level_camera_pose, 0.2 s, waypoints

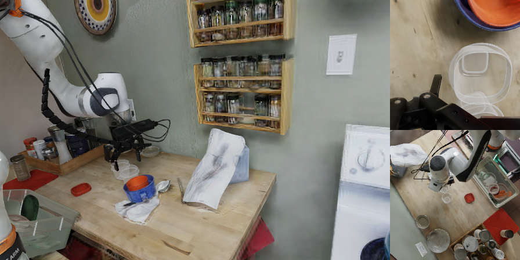R -289 416 832, 0 100 0, -75 0 -66, 87. Camera 496, -3 33 94, 100 9 0
R428604458500600500425500434087

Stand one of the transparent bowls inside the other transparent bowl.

R428607458500600500425500434088
